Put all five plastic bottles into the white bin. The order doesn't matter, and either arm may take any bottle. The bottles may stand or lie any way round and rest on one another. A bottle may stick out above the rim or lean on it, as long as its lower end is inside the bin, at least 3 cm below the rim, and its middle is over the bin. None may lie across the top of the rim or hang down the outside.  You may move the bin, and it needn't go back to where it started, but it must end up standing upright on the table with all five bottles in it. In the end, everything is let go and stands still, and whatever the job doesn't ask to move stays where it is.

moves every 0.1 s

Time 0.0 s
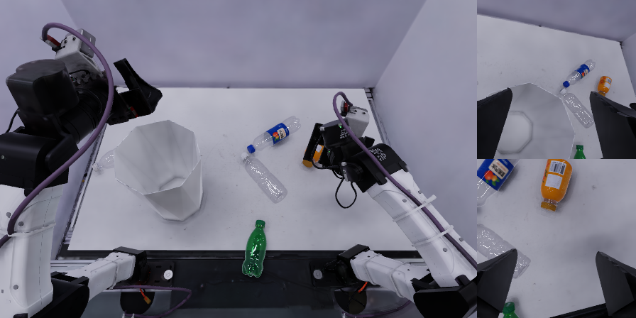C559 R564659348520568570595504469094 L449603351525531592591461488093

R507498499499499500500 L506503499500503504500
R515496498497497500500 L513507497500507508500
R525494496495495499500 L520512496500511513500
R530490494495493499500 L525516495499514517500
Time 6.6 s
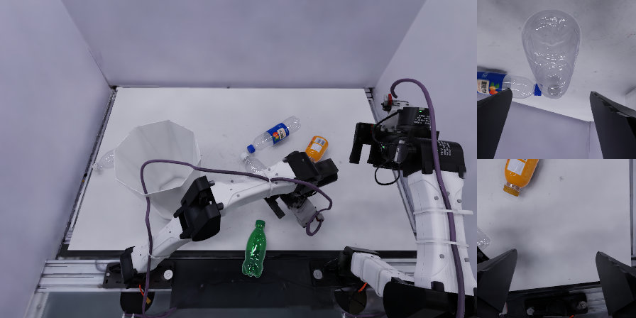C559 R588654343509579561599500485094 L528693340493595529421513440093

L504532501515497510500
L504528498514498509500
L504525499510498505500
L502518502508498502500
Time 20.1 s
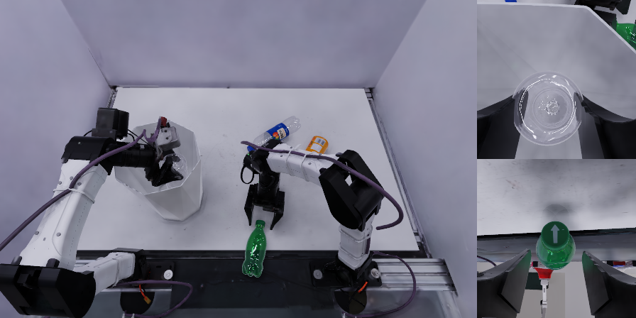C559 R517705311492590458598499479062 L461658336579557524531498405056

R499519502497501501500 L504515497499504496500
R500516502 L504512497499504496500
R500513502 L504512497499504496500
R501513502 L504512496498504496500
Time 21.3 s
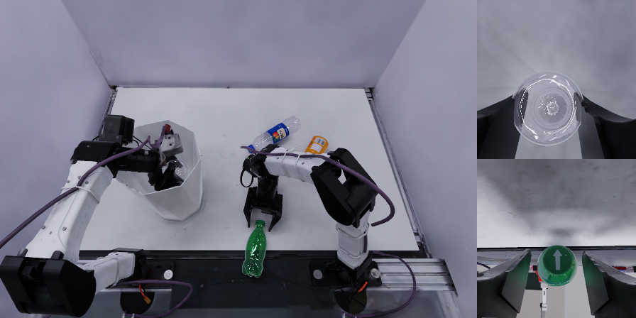C559 R516711312491590458598500479062 L461665335579557521529495404056

R502505500497501499500 L503502496499503496500
R501503500 L502499498500502497500
L501500498
hold
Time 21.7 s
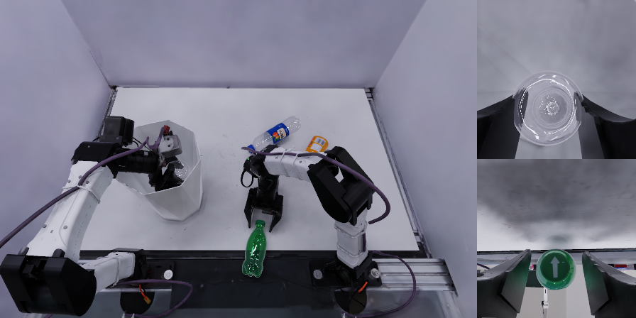C559 R517713312492589456598499479062 L462665335581555520527495404056

R500498500
R500498501
hold
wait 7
R500499500500500501460 L500500500500499500529
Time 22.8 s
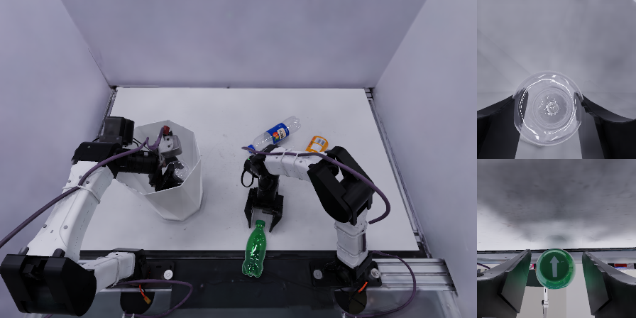C559 R517712312491589455598499479056 L462665335582554519527494404059

R499499501500500501460 L500500500500500500529
R499499501501500501460 L500500500500500500522
R499499500501500501473
R499499500501500500473
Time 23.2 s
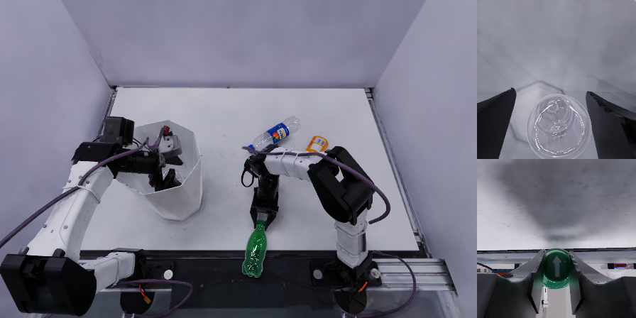C559 R517712312491589455598499479028 L462665334582554519527494404084

R499499500501500500473
hold
hold
hold
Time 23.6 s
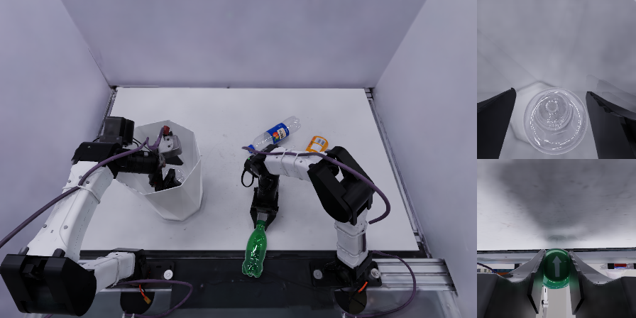C559 R517712312491589455598499479028 L462665334582554519527494404084

R499486501 L497486504501498500500
R500473502 L494473507503496499500
R496453505507498503490 L489454512504492499500
R493439507513496506490 L486441516506490498500
R492431506518493509490 L482436513505489497500
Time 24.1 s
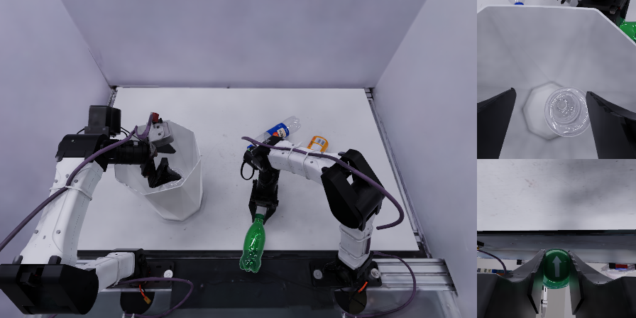C559 R514700314486591462598507480028 L458652339580552529534501406084

R492431505520491509490 L480438510503488497500
R493437503520490508490 L476441506502487496500
R494442504521490507490 L475442504502486496500
R495445505522491508490 L471450503503485496500
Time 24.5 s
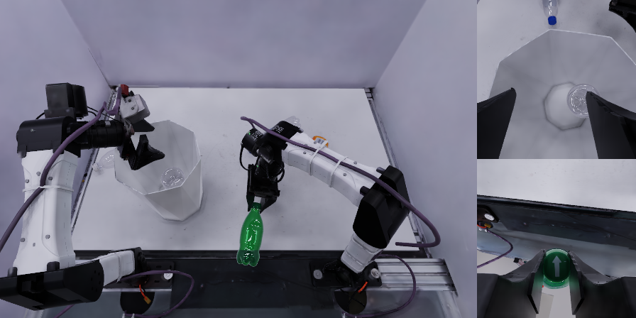C559 R510678316476595480597522491028 L450633343575548545548508412084

R494445506523491508490 L469459503503485497500
R494447507523492509490 L469473503503486498500
R493450508522492509490 L469482504503488499500
R495463508518493506490 L476489504502491499500
